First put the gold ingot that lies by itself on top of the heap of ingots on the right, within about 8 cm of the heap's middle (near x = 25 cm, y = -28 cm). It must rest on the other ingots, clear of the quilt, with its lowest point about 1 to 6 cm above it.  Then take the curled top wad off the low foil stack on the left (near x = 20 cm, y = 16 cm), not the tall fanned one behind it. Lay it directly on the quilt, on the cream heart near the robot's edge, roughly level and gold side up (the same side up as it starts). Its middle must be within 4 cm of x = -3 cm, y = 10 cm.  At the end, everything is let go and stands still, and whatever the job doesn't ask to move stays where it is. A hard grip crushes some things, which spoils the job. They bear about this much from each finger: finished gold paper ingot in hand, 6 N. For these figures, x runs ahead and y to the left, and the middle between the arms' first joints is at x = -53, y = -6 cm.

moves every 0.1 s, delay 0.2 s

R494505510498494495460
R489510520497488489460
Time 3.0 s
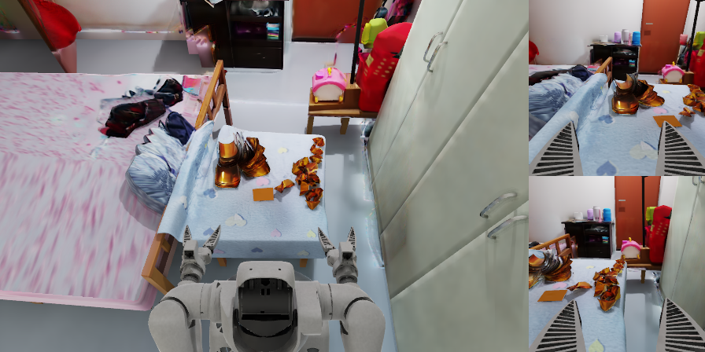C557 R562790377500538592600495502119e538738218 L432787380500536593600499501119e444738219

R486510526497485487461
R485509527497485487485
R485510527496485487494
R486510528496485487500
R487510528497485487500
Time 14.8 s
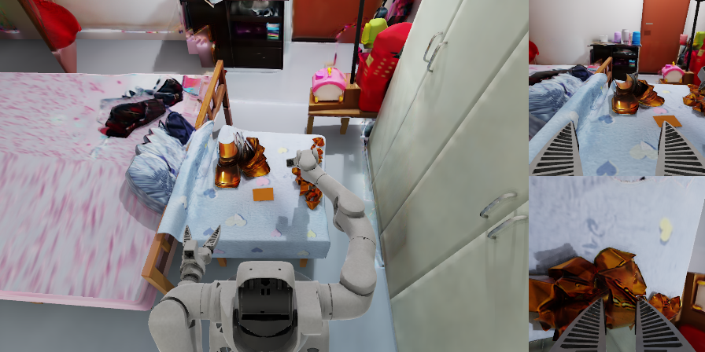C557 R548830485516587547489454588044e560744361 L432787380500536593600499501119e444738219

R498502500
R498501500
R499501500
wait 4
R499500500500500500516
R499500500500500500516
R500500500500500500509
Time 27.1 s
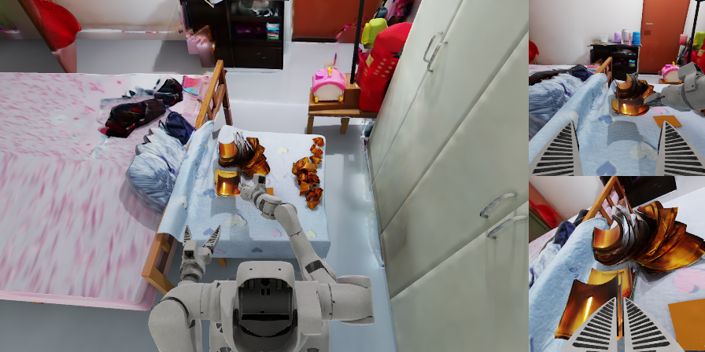C557 R463824449456561566587546516006e530778317 L432787380500536593600499501119e444738219

R504507474
R506505467
R507507460500499501500
R504507474
R505508474e504503475
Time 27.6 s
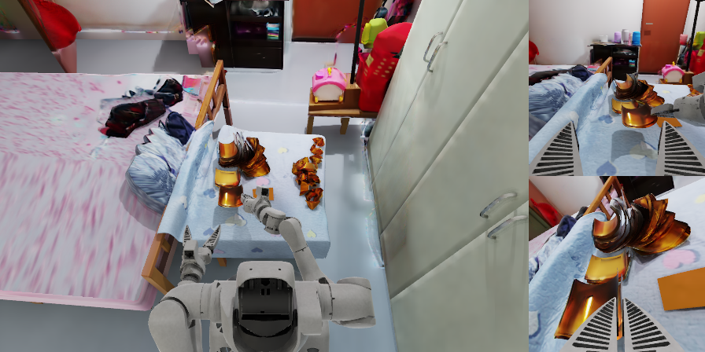C557 R466825435456560566587546516006e533783303 L432787380500536593600499501119e444738219

R506507469e505503468
R507510465
R505508478
R502510484
R502512485
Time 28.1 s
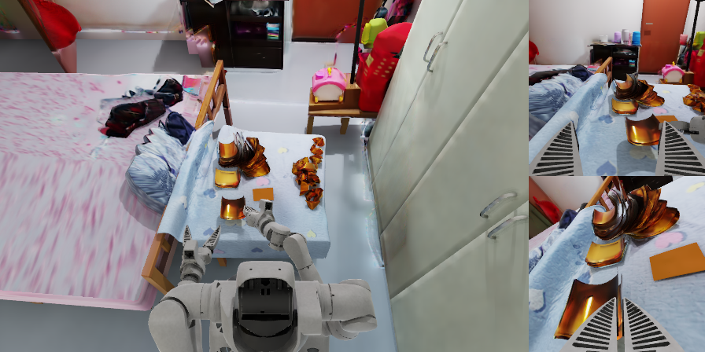C557 R469829421455560566587547517006e537785289 L432787380500536593600499501119e444738219

R502513485
R502511488
R501507491
R500507495
R499507498
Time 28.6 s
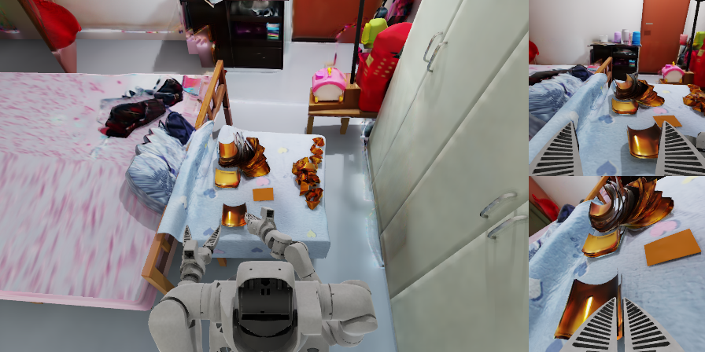C557 R470834415455560566587547517006e540785283 L432787380500536593600499501119e444738219

R499508498
R499508498
R499507498
R499507498
R499507497
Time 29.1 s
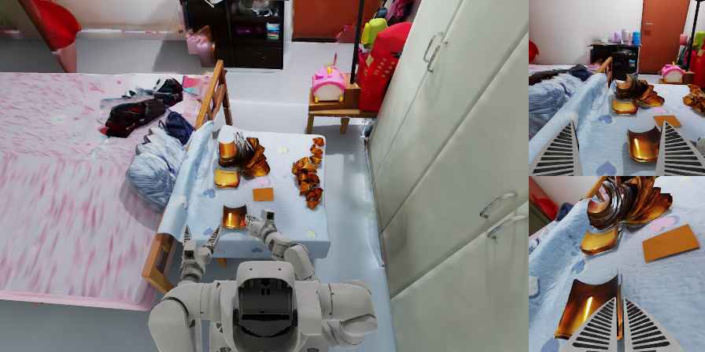C557 R470836414455560566587547517006e541785282 L432787380500536593600499501119e444738219

R499505498
R499502498
R499501499
hold
R499501499
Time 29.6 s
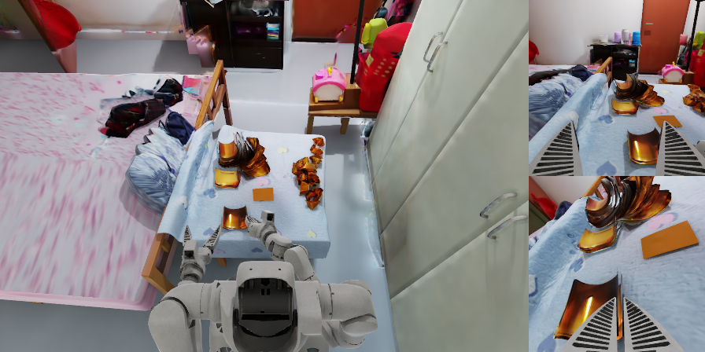C557 R470838414455560566587547517006e541785281 L432787380500536593600499501119e444738219

R499501499
R499500499
R499500499500500500527
R500500499500500500527
R500500500500500500516
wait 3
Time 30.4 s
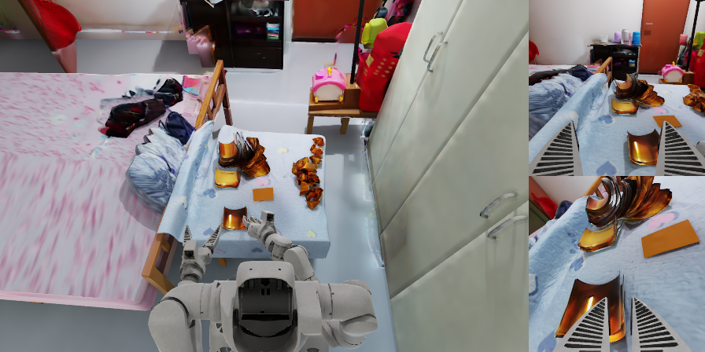C557 R470839414455560566587547517032e541785281 L432787380500536593600499501119e444738219

hold
R505491492
R510483484
R514476479
R516470477
R514466479
R512465480
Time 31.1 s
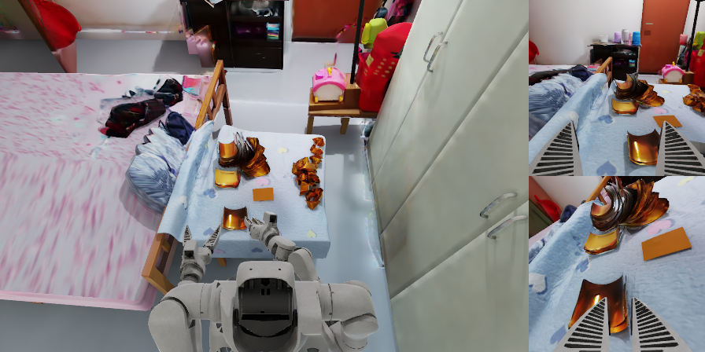C557 R473830408454560566587547517032e543784276 L432787380500536593600499501119e444738219

R507479488
R502494496
R502502499
R502501500
R502501500
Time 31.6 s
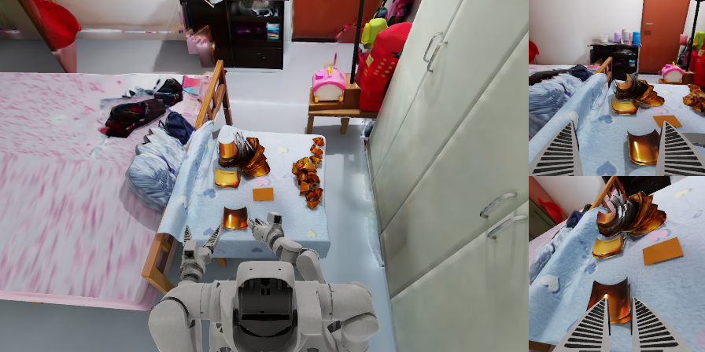C557 R477819402454560566587547517032e543783272 L432787380500536593600499501119e444738219

R501501499
hold
hold
hold
hold
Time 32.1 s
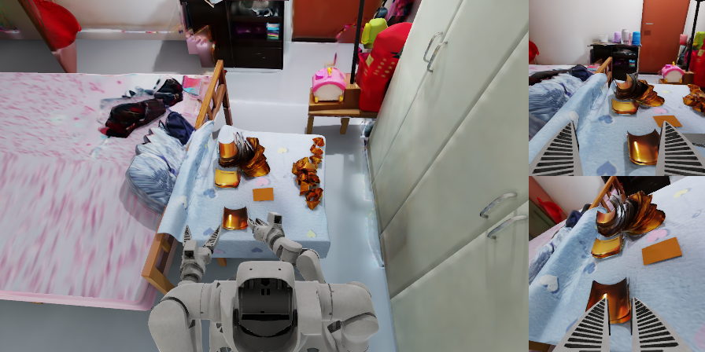C557 R477819402455560566587547517032e543783272 L432787380500536593600499501119e444738219

hold
hold
hold
hold
hold
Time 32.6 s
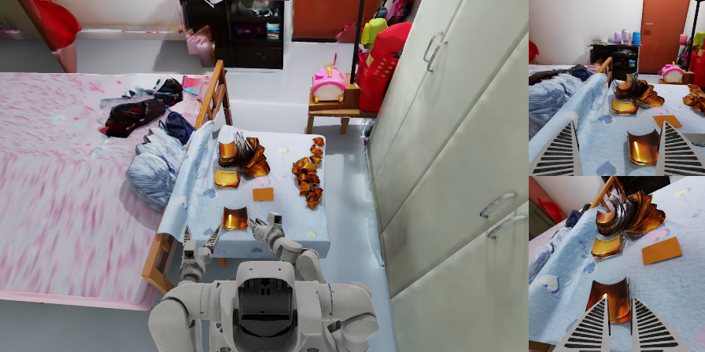C557 R477819402455560566587547517032e543783272 L432787380500536593600499501119e444738219

done
